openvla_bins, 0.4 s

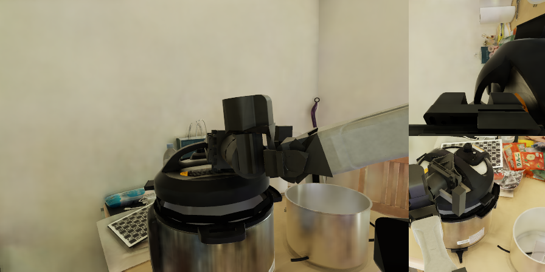R 7 18 515, -9 -9 99, 1 100 9, 10. Camera 434, -6 -99 -13

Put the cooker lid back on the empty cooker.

129 141 129 128 128 128 0
